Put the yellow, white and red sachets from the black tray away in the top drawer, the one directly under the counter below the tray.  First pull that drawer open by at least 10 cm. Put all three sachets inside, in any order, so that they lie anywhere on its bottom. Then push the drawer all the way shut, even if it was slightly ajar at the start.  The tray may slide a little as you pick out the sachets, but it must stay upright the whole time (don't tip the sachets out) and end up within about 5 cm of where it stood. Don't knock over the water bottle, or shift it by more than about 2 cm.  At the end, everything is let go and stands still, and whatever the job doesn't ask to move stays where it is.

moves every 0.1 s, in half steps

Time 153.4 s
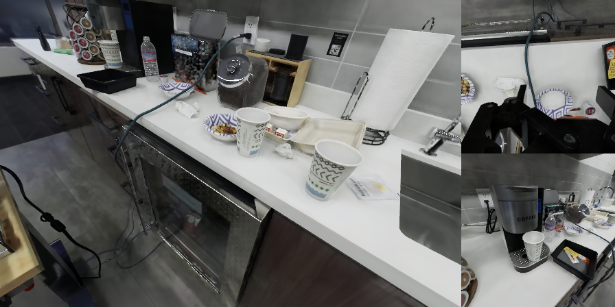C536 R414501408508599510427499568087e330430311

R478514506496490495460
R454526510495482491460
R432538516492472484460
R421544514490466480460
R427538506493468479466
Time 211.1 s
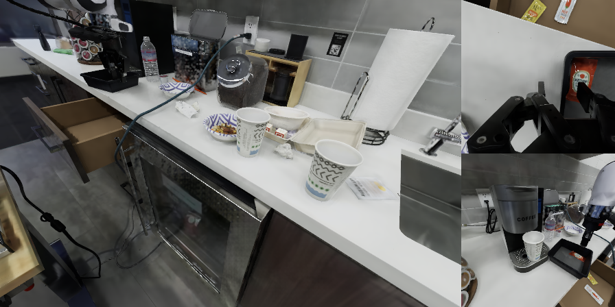C536 R389567455500600499408501538046e366441355

R513550510502500501479
R510546513502500501479
R506540512502500501482
R500538513502500501493
R499530512
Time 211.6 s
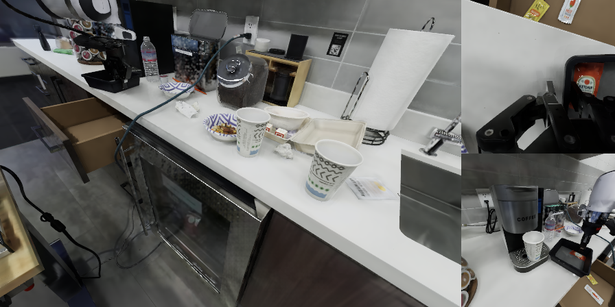C536 R391572454500600499408500539026e369443357

R499530512
R499530512
R500526513
R499530512
R499532512
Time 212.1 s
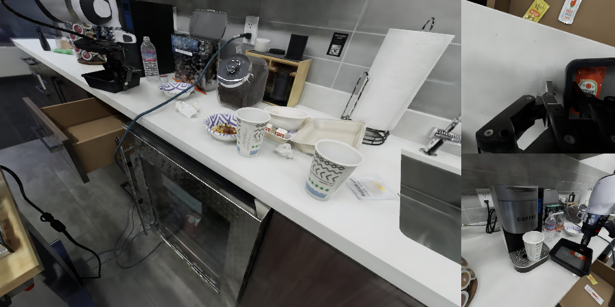C536 R391575454500600499408500539026e370444357

R499528512
R499524512
R499522512
R499522512
R497520510
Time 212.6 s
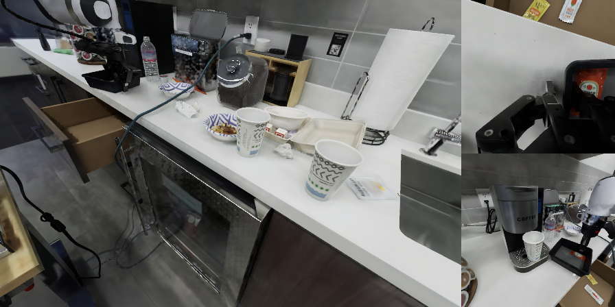C536 R391575454500600500408501539026e370445358

R498520509
R498520509
R497520508
R498520506
R498520506
R499518504500516503507
R500516500500534503507
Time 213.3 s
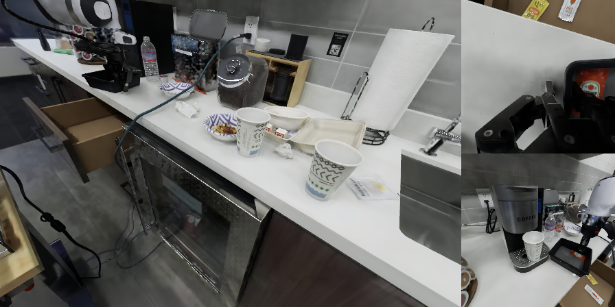C536 R391576454501600500409501542030e370445358

R498516499500546503512
R492514497500552503507
R489512494500554503512
R486510492502556504507
R481508488502556504513
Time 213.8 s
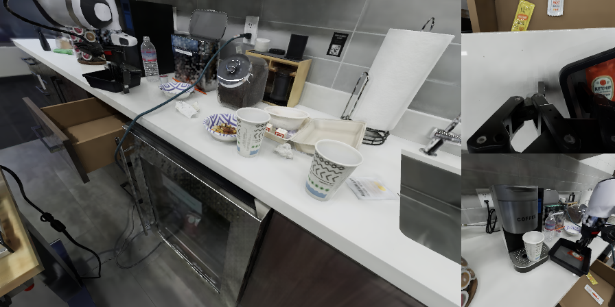C536 R391577454502600500427501569047e369445359

R477506484502558504508
R474506485501554506514
R468504486499552504508
R470504487499542504507
R472502491499528504500
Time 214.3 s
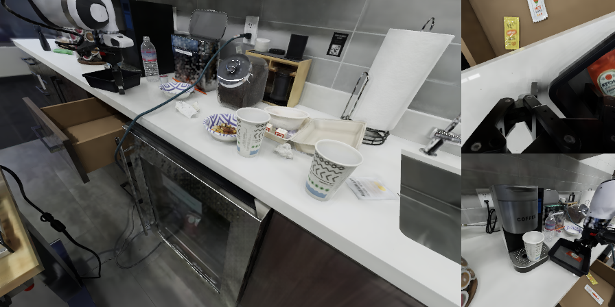C536 R389577453502600500451501587062e367444359

R474502495501516506500
R476502494501508506500
R481502495499506504500
R482502494
R483502492
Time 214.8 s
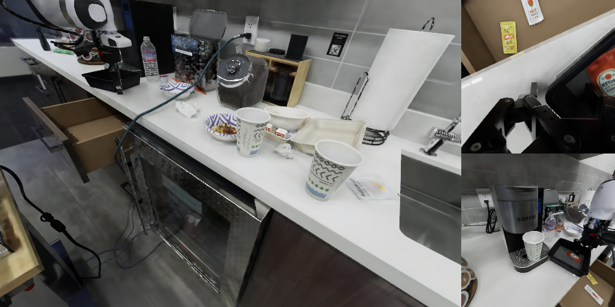C536 R388577453502600500455500589063e366444359

R485502493
R485502493
R486502492
R489500491
R493500492
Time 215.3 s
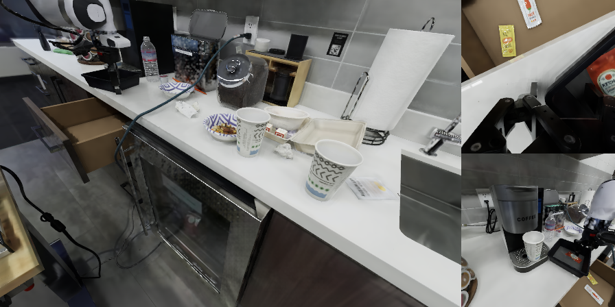C536 R386578453501600500456500590063e366443359

R495500494
R496500495
R498500496
R499500494
R501500496
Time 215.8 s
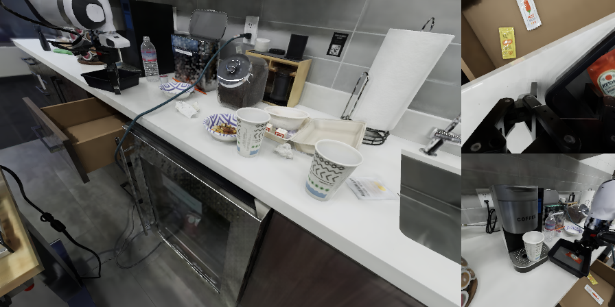C536 R386578453500600500457500590063e365443359

hold
hold
hold
R502472497498488499500
R505444496497480498500
R508410496495472496500
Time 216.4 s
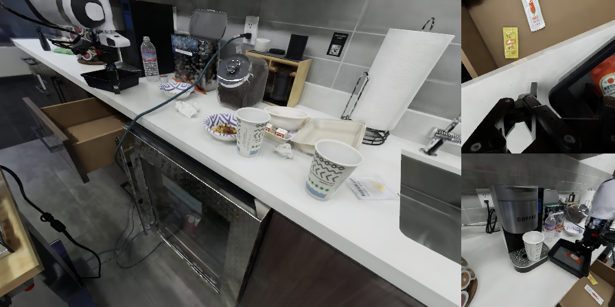C536 R385576451500600498451501587063e364442358

R510380500496468495500
R503384520496460492491
R493398535496456492491
R481432554496456492493
R477460563495460494500
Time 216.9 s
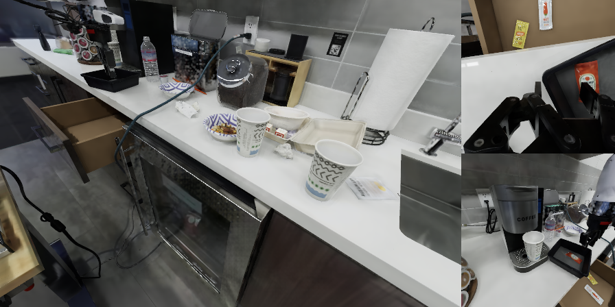C536 R382561453504600495431506572054e358438354

R483478565495466494500
R488488564496474495500
R497494563498482496500
R502494560501488496500
R506494555501492496500
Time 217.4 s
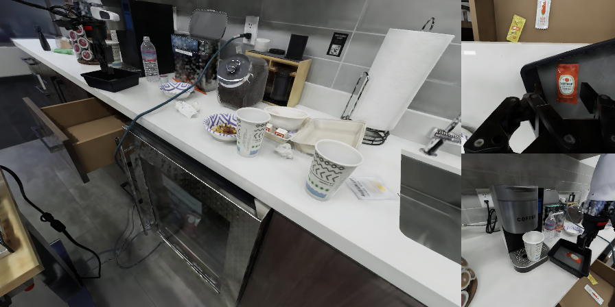C536 R377560459506600494422508562054e359440357

R505492552501494496500
R505488549501496496500
R506488548501496496500
R506488548501496496500
R510488543
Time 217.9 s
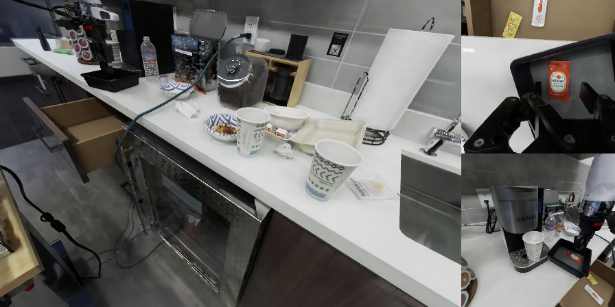C536 R375560462506600493420509559054e360441359

R511488539
R514490534
R516490532
R517488531
R517488531
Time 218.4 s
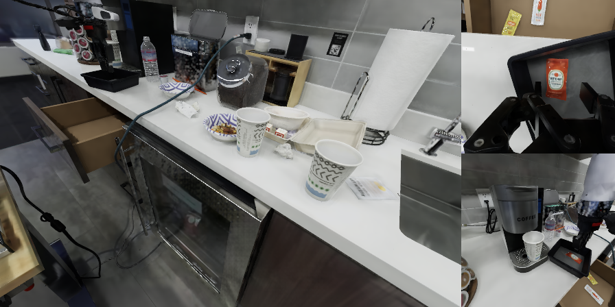C536 R375560463506600493419509558054e360442360

R514490528
R510494520
R507498511
R505500504
hold
